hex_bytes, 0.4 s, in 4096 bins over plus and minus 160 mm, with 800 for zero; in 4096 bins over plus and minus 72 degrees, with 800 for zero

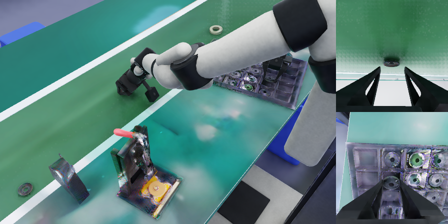R 390 726 855, -12 96 -26, -91 0 41, 39. L -161 738 813, -49 82 29, -51 0 -86, 57. Camera 762, 0 73 68, 100 0 0

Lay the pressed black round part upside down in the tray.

7848118487F57B3806ADE82A7EF84E8008008005C3
